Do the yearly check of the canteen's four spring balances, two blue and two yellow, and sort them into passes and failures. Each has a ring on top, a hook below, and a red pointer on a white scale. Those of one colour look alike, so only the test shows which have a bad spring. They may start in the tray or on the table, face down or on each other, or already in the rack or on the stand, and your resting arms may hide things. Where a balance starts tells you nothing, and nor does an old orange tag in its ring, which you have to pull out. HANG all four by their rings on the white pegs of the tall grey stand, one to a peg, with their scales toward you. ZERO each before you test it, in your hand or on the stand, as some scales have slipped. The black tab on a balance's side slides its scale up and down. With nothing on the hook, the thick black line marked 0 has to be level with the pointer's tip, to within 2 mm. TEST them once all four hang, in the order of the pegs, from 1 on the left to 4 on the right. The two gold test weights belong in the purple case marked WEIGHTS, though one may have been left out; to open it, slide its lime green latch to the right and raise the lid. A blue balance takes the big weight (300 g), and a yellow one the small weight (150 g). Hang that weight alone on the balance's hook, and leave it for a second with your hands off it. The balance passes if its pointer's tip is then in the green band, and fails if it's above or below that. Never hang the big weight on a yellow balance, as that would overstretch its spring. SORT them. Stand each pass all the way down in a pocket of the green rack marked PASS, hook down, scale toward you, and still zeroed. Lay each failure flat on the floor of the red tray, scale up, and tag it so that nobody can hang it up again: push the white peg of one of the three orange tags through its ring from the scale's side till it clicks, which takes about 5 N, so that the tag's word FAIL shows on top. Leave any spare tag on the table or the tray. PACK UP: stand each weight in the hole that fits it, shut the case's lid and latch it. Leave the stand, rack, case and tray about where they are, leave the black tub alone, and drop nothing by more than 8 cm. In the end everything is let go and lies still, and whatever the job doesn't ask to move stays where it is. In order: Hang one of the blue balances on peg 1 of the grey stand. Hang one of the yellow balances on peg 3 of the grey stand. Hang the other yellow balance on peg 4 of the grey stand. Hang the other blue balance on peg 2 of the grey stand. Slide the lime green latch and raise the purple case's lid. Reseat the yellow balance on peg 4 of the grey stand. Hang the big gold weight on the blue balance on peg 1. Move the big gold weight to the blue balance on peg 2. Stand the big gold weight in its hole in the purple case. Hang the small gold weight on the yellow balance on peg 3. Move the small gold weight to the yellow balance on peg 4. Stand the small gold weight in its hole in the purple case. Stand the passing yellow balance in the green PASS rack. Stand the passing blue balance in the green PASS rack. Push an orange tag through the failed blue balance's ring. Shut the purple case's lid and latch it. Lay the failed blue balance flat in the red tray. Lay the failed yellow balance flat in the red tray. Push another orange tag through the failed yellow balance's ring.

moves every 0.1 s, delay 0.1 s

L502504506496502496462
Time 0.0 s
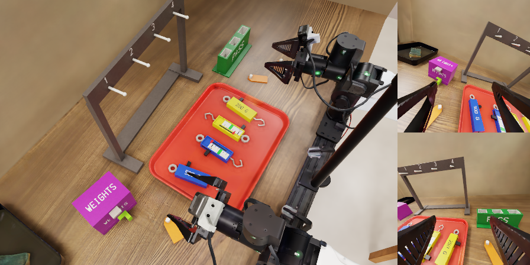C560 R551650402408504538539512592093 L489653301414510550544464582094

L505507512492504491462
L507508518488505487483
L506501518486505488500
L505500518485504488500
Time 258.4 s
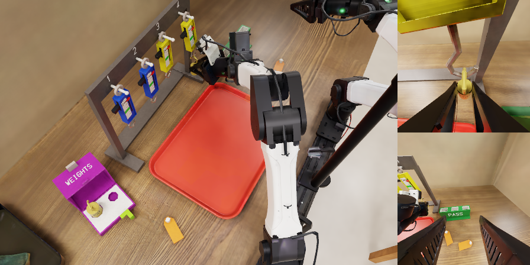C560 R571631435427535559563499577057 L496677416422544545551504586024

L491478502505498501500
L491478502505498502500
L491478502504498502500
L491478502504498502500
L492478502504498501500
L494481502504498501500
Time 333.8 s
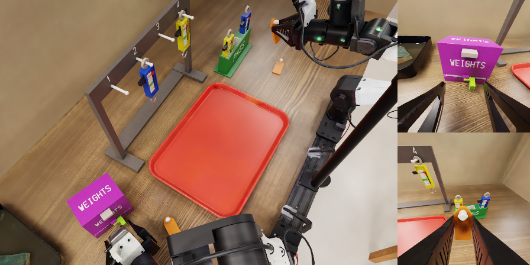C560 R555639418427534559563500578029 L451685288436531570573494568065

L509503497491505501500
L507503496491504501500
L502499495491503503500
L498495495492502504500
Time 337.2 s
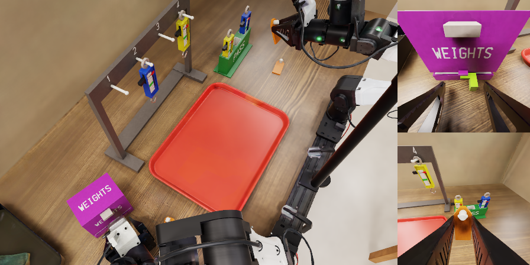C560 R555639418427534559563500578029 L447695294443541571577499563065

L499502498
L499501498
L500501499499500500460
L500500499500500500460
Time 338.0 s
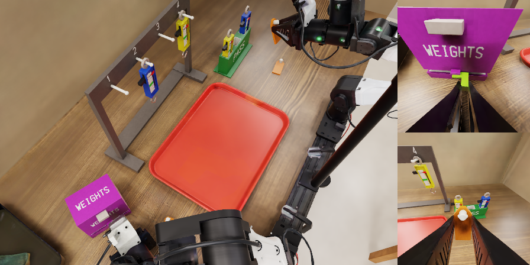C560 R555639418427534559563500578029 L448695294444541572578498562012

L498500497
L498500497
L498500497499499500528
L498500497499499500528
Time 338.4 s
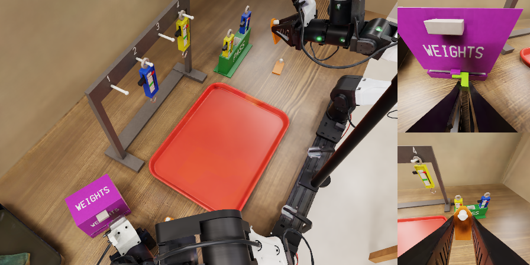C560 R555639418427534559563500578029 L447695293442543570577499564026

L500498500500500500513
L503498502
L503498503
L503497503
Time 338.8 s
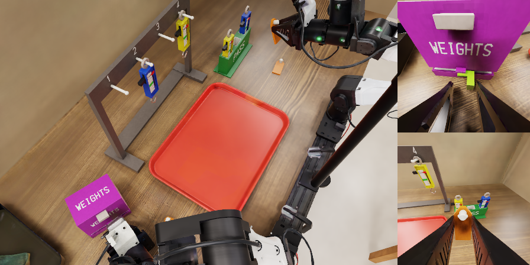C560 R555639418427534559563500578029 L446696293441544568576500565039

L507493498
L511489493
L512485490502502502500
L514486492501502502500
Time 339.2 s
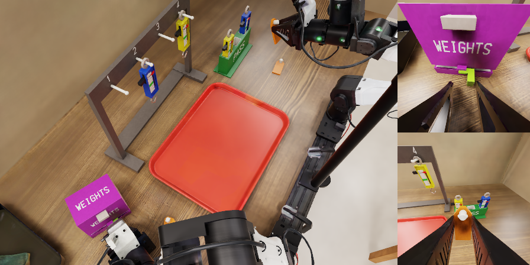C560 R555639418427534559563500578029 L447694291442544568575499566039

L513492498501503502500
L509495502501503502500
L508498504
L507499503
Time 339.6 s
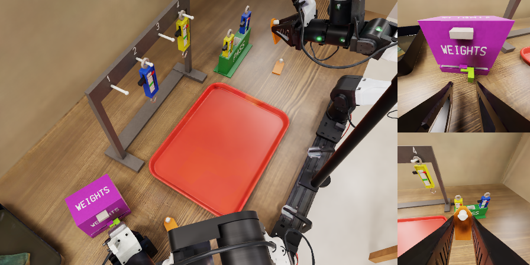C560 R555639418427534559563500578029 L449692289441543568576501565039

L507499503
L506499503
L504499502
L502498501
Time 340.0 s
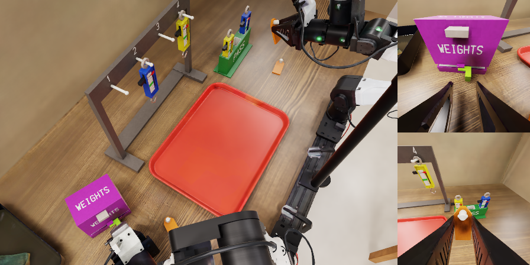C560 R555639418427534559563500578029 L450692289442543570577500564039

hold
hold
hold
hold
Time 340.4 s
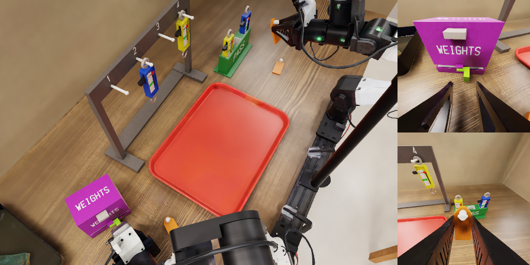C560 R555639418427534559563500578029 L451691289442542570577500564039

hold
L504502504500502500526
L509503509499505500526
L512503511499506500513
L513503513499507500500
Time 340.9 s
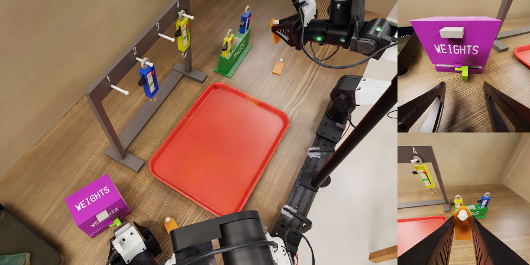C560 R555639418427534559563500578029 L452692290443542571578500563064

L509502510500506500500
L506502508500504500500
L504501507500503499500
L503502506
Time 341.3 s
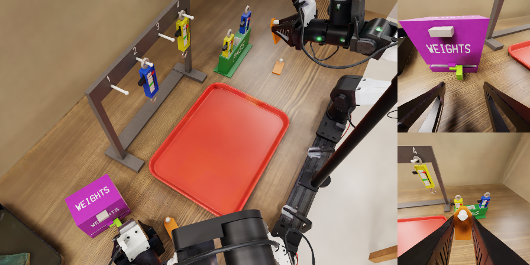C560 R555639418427534559563500578029 L454692291445542572580501560065

L496506514500503499500
L489510523500504500500
L487513522500503499500
L487516516500500496500
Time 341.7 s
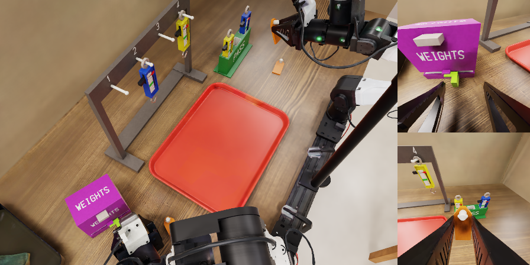C560 R555639418427534559563500578029 L453692296448541575583504555065

L492511503500496496500
L496506494500495496500
L497507494500495495500
L499507496500496495500
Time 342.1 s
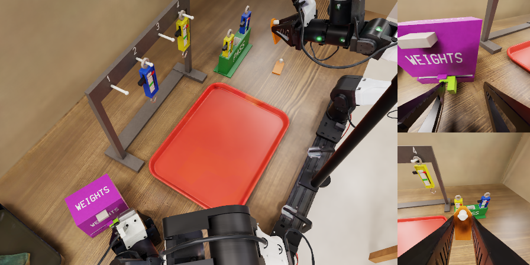C560 R555639418427534559563500578029 L452693298448540576583503555065

L499507497499497496500
L499507497499497496500
L499507497499497496500
L498506497499497497500
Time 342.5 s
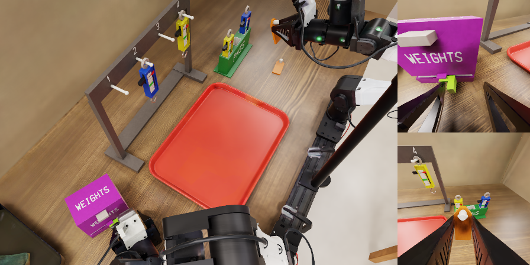C560 R555639418427534559563500578029 L452693298448541575583502556065

L498505498499498497500
L499504499
L498502499500499499460
L498501500500499500460
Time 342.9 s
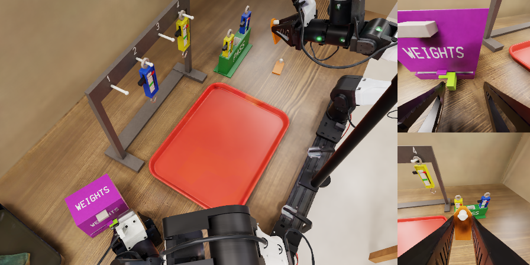C560 R555639418427534559563500578029 L452695297448543574582500557055

L498501500501500500463
L499501501501500500481
L500501501501501501493
L501501502
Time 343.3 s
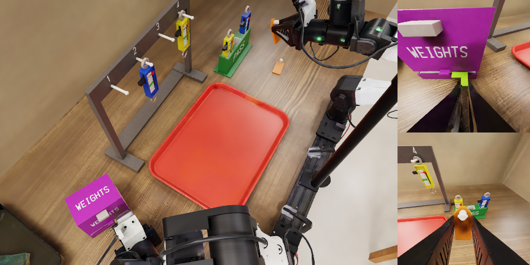C560 R555639418427534559563500578029 L451695297447543573581501559011

L501501502
L502501502
L503500504500498500490
L505500507500495500490
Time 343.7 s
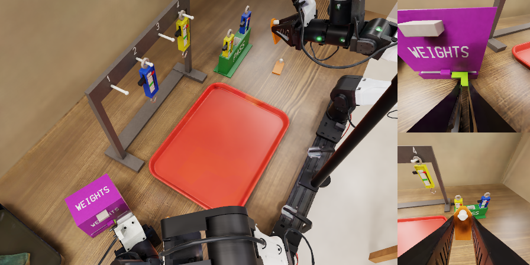C560 R555639418427534559563500578029 L451695297446542573581501559011

L507501510500492499490
L508501511500491498490
L507501509500493498490
L508501510500494498490
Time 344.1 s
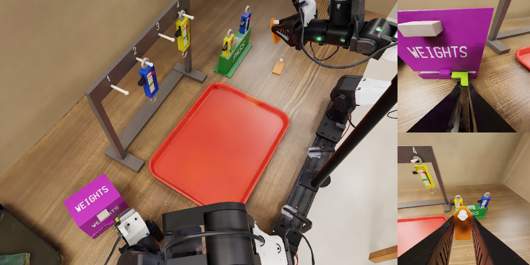C560 R555639418427534559563500578029 L452695298440542568575501566011

L509501511500495498490
L510501511501495498490
L510501511501495498490
L511501511501494498490
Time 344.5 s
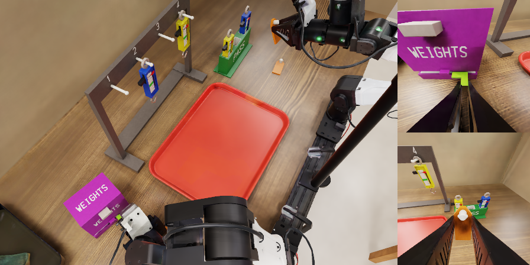C560 R555639418427534559563500578029 L452695300435542563570501571011

L510501510501496498490
L509501508
L508501506
L508501506
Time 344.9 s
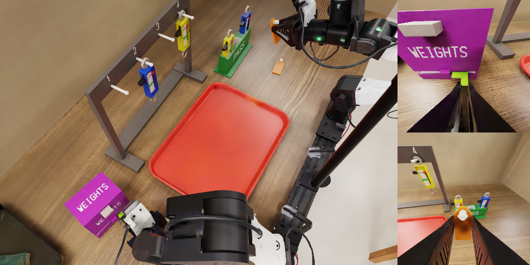C560 R555639418427534559563500578029 L453695301431542560566501575011

L508501505
L508501505
L508501505
L506500505
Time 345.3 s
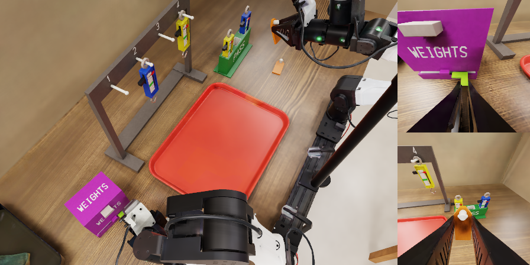C560 R555639418427534559563500578029 L453695301431542559565501576011

L504499504
L504499504
L504499504
L504499504
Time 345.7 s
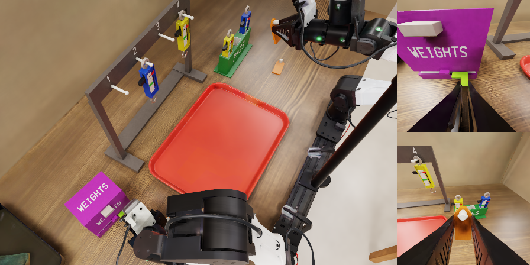C560 R555639418427534559563500578029 L453695302431542559565501576011

L504499503
L503499503
L503499503
L502499502
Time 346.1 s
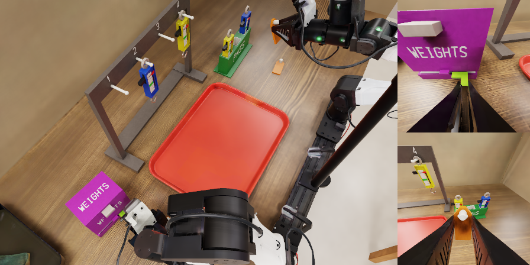C560 R555639418427534559563500578029 L454695302431542559566501576011

L502499502
L501499502
L501499502
L501499502
L501499502
L501499502
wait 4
